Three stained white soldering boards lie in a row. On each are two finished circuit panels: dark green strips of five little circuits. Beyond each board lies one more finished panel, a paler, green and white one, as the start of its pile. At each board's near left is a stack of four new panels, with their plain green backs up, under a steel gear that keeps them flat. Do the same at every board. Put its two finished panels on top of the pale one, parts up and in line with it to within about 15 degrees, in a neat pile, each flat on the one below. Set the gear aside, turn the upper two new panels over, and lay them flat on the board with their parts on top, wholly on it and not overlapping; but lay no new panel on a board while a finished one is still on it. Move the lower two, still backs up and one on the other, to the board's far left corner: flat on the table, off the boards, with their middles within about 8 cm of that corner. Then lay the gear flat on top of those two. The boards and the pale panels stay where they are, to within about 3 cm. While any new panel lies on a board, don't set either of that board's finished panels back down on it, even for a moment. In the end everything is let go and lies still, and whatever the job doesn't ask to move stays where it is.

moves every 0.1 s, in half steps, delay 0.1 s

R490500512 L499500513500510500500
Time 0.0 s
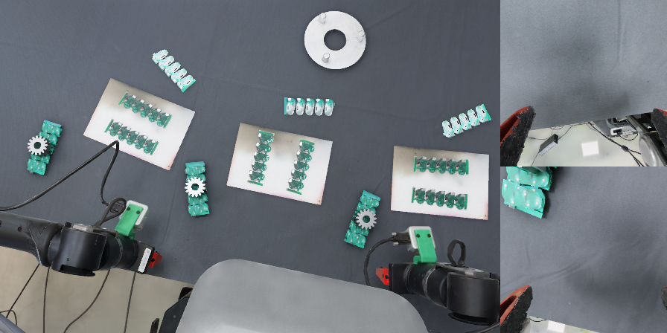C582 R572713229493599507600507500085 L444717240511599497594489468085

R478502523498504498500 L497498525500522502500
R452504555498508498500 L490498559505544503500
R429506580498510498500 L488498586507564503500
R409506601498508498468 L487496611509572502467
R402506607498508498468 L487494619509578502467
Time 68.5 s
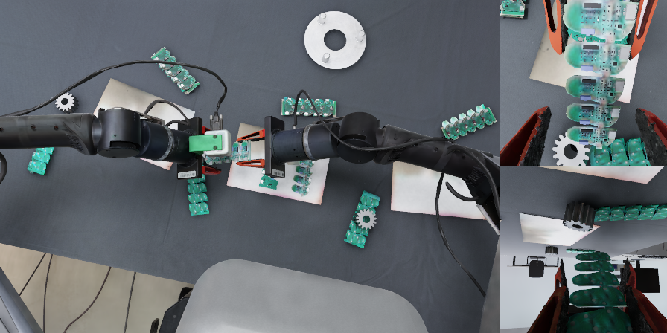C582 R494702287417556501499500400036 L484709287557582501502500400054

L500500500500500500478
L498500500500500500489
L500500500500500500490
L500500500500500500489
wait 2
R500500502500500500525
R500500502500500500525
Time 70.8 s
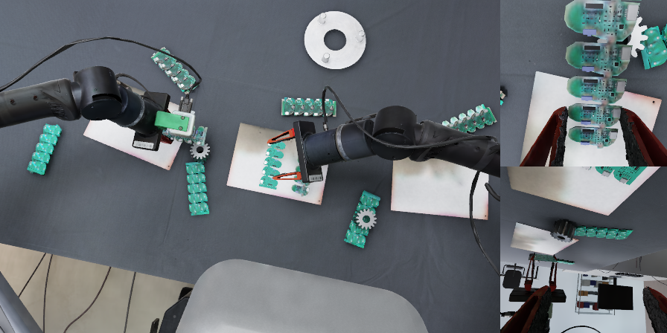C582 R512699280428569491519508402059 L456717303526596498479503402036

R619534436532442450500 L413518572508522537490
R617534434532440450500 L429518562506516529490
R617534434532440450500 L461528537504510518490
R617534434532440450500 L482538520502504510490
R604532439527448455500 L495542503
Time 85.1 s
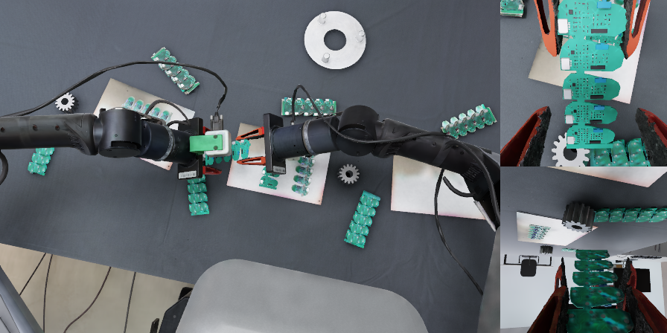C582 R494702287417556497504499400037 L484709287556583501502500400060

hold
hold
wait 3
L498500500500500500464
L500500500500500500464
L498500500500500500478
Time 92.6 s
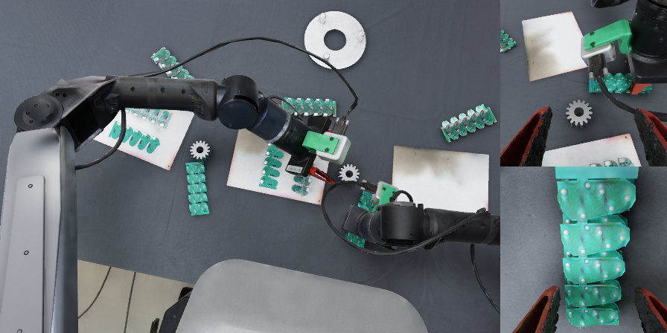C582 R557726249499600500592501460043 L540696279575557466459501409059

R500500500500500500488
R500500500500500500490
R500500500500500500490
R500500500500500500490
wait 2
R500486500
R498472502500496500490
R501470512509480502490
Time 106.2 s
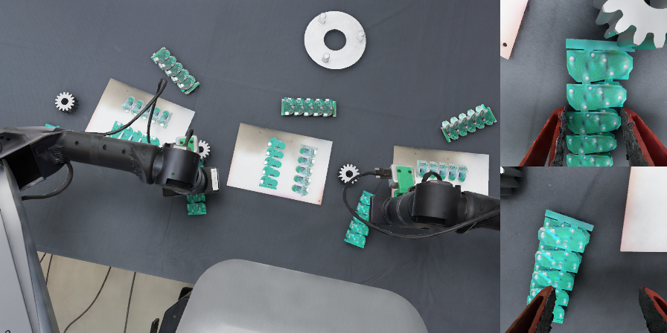C582 R566719255499600500599501483054 L471729273500600501600500510037

R451506472500536500500
R470512482498514500500
R488510490498506500500
R499506496
hold
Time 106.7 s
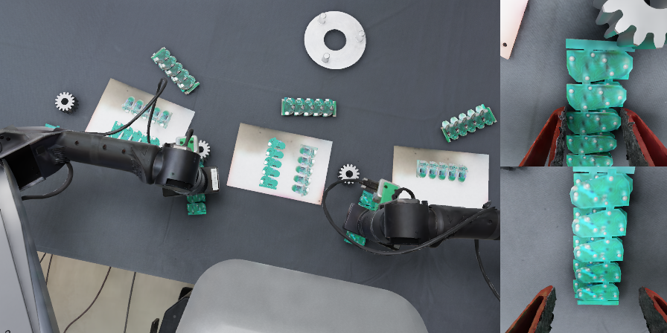C582 R556721250497600499592502461054 L471729273500600501600500510037

hold
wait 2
R502506500502498498500 L500486500
R504512501502494498500 L500470500
R502522498 L506446507
R502530500 L510428518
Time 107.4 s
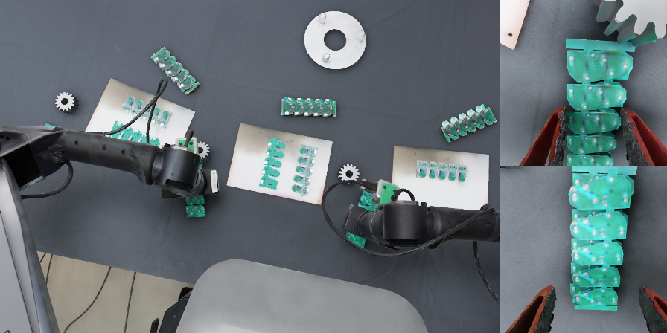C582 R557723250498600500593502463054 L470727272499600499600501509037

R500524498500500498493 L519446553504510499490
R500514498500500498493 L529472580504516499490
R498504500 L545488613503516497490
L558490627502520498490
L559488635503520497490
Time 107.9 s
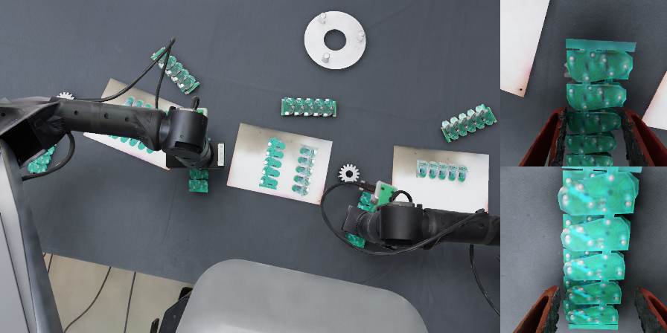C582 R557727250499600500593501463048 L475720288499600499600501497037

L562488630503520497490
L549498598503514497490
L540508571503510497490
L526528533502506498490
L515544513
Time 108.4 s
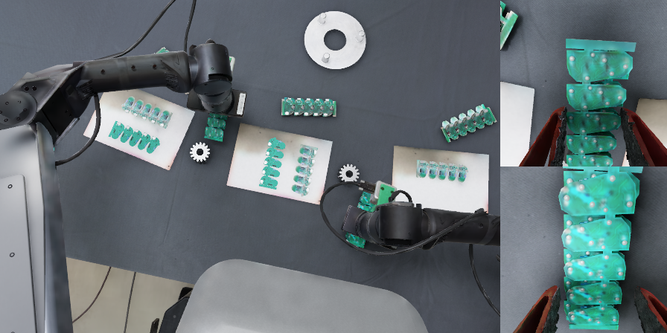C582 R557727250499600500593501463048 L484721312499600501599501483037

L508544500
L504534499
L505516503
L505504505
L506498507
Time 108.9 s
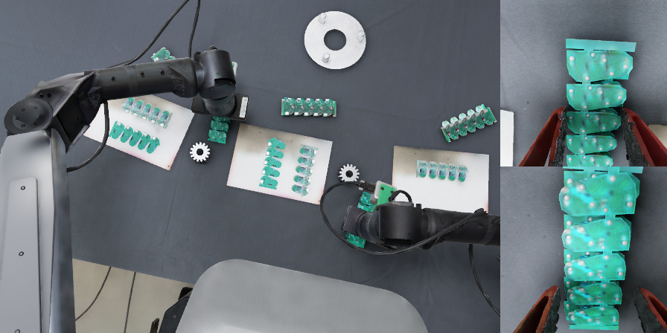C582 R557727250499600500593501463048 L484729312499600500599501483037

L508498507
L508498507
L505498505
L502498502
hold
hold
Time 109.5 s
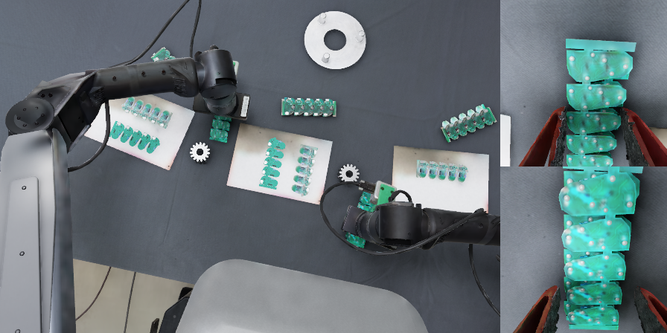C582 R557727250499600500593501463048 L485729313500600500599500483037

R500500500500500500478 L500498500500500500514
R500500500500500500478 L498498500500500500514
R500500500500500500488 L500500500500500500510
R500500500500500500490
R500500500500500500490
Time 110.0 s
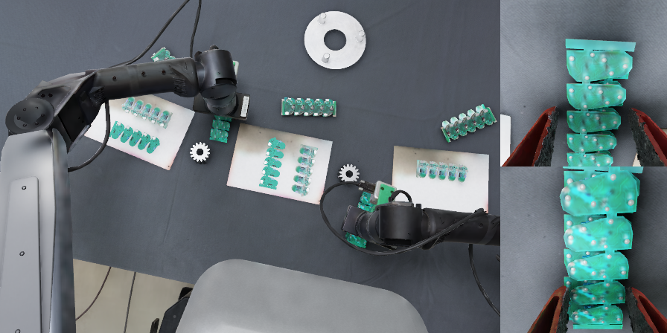C582 R557727250499600500593501463036 L485729313500600500599500483049

R500500500500500500490
hold
L498496500
L500492500
R500486502 L503466497500504498500
R500472502500498502490 L509440496501508496500
R501466512509480504490 L532436487509526484510
R500470518516466507490 L544446478515540474510
R500472531524448509490 L563458462519558465505
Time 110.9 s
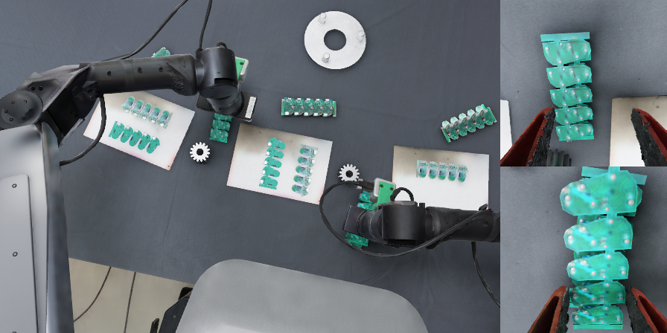C582 R557722251498600503596503473036 L491719310508600503595493469056

R502472540531432512490 L574462454522568461500
R505472542534428513490 L577462447522570459500
R507472543534428513490 L577464447519570457500
R509472543534428513490 L576468445519568457500
R510472545534430513490 L576468445520568459500
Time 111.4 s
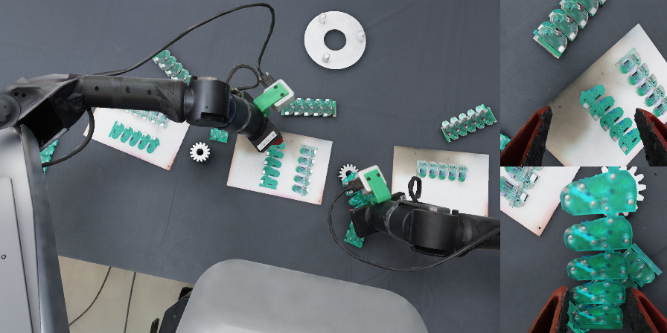C582 R555716261477595522590512542036 L512708299548588505551477417059

R513474544532432514490 L578468443518568459500
R511474543530432514490 L580466442518568457500
R512478536525448511490 L580468444516566460500
R511482530518462508490 L582470444514564462500
R506490517509480504490 L569476457512550469500
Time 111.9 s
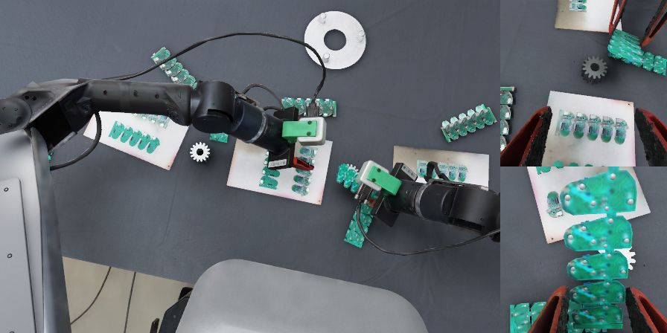C582 R556710270451584524546502589036 L531699285573566480482491402059

R504494511503496503490 L554482466506536478500
R500496502 L530492479502518489500
L514498491
L503500497
hold
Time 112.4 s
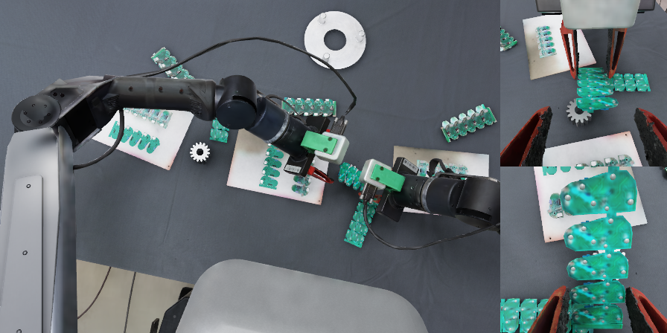C582 R556709272449583523541500591036 L540696280575557467459502409059

hold
hold
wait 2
L507512492502498498500
L514522487503496495500
L526532478501498496495
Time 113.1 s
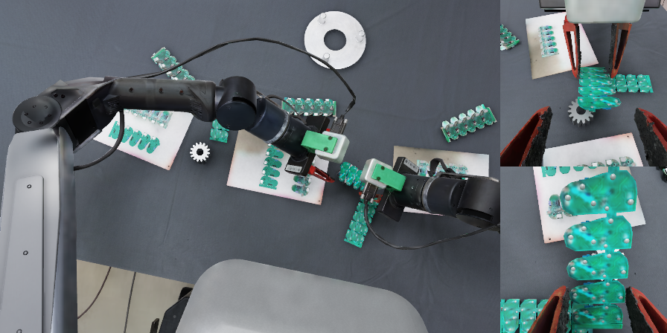C582 R556709272448582523541500591036 L540697280577556469461502408059

L539534471500502498495
L534522476
L521510485
L509502496
hold
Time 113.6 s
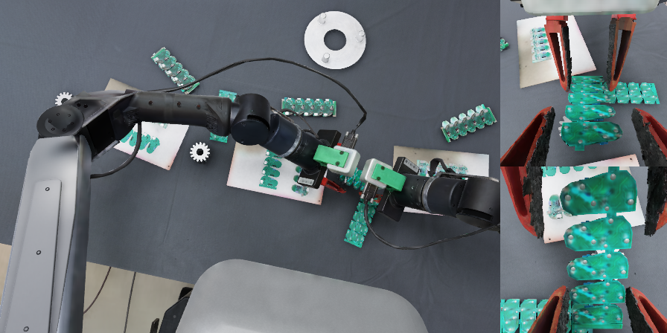C582 R556709272448582523541500591036 L547702275577555468461502408055

hold
hold
hold
L500500500502500500470
L500500500502500500470
L500500498500500500483
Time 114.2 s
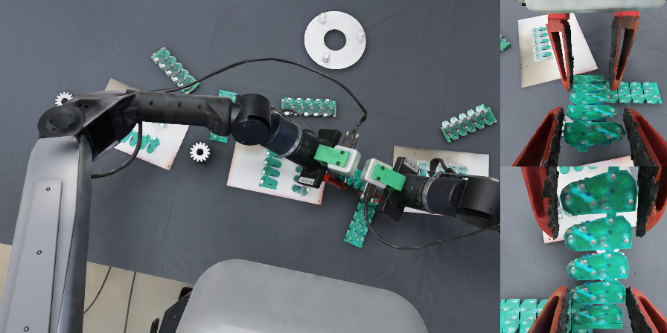C582 R556709272448582523541500591036 L547703276577555469461503408039

L500500500500500500489
L500500500500500500489
L500500498500500500489
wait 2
R500500500502500500526
R500500500502500500526
R500502500500500500517 L500500500479484508490
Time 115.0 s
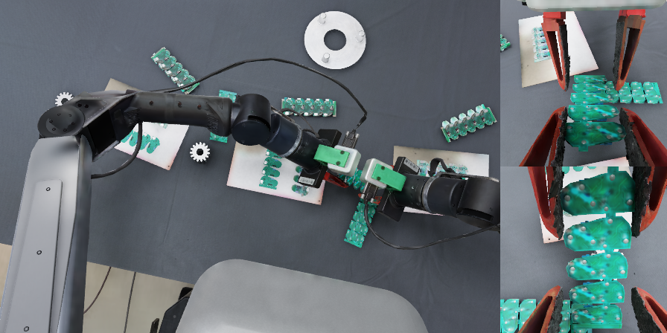C582 R556709272449582524541500591051 L547703276577555469461503408037

L500500500459470517490
R496504501 L500498498436456526490
R494506501 L500498500417442532490
R496506501 L500498500413438535490
R498506500 L500500502414436537490
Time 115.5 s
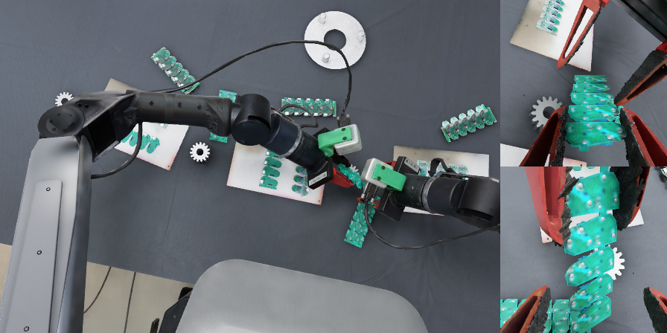C582 R556709272449582524541499591060 L547703275577555469504447415037

R498504500 L500500502414438537490
R498504500 L501498504413438535490
L501498504413436535490
L498500502411438535490
L500500500413438535490
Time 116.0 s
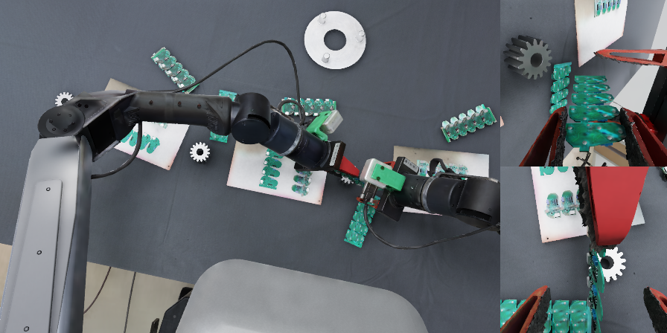C582 R556709272449582524541500591060 L546703276577556469558419500037

L500500502412436537490
L500500500413438535490
L498500500413438535490
L498500500429450530490
L500500500445462522490
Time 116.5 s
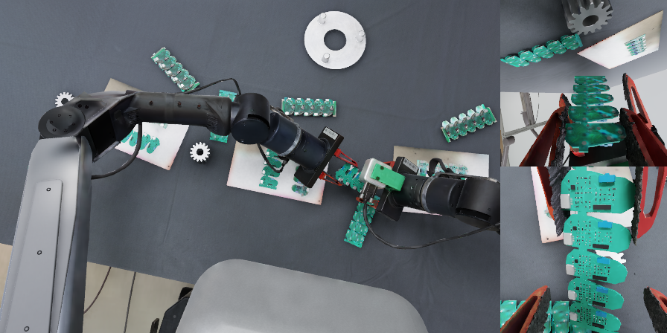C582 R556709272449582524541500591060 L547703276577555469550477583037

L500500500470478513490
L500500498493494504490
hold
hold
hold
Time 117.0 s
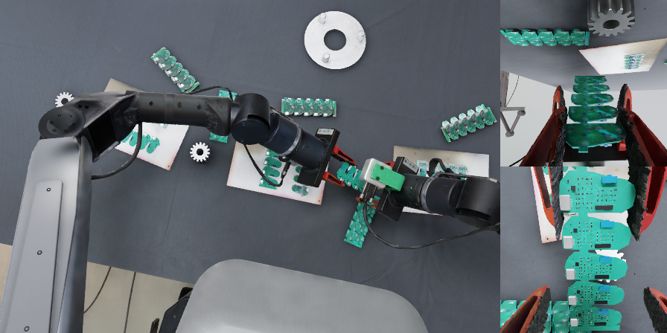C582 R556710272449582524541500591060 L547703276577556469539497592037

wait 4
R500500500500500500465
R500500500500500500465
R500500500500500500478
R500498502500500500490
R500498502500500500490
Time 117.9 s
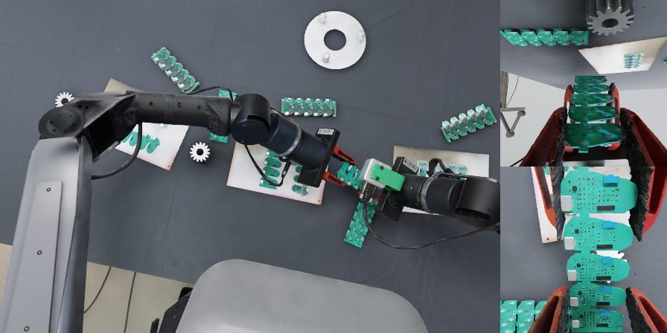C582 R556710272449582524541500591036 L547703276578556470539496592037

R500500500500500500490
hold
hold
L500498500498500500524
L500500500498500500524
L500500502500500500516
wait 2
